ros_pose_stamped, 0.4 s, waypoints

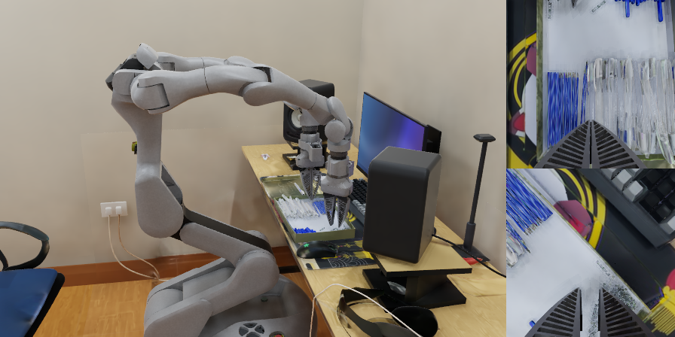R 606 -183 30, 3 4 -100, 76 -65 0, 22. L 567 16 42, 1 -17 -99, -100 -3 -1, 0. Camera 108 -1759 819, 13 93 -34, 99 -13 0
right_pose: {position: {x: 0.6063, y: -0.1825, z: 0.0301}, orientation: {x: -0.907, y: -0.421, z: -0.021, w: 0.010}}
right_gripper: {position: 0.0223}
left_pose: {position: {x: 0.5670, y: 0.0163, z: 0.0425}, orientation: {x: 0.716, y: -0.693, z: 0.065, w: 0.057}}
left_gripper: {position: 0.0000}

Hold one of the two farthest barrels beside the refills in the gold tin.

right_pose: {position: {x: 0.6036, y: -0.1838, z: 0.0312}, orientation: {x: -0.909, y: -0.416, z: -0.019, w: 0.011}}
right_gripper: {position: 0.0240}
left_pose: {position: {x: 0.5670, y: 0.0162, z: 0.0425}, orientation: {x: 0.715, y: -0.694, z: 0.065, w: 0.058}}
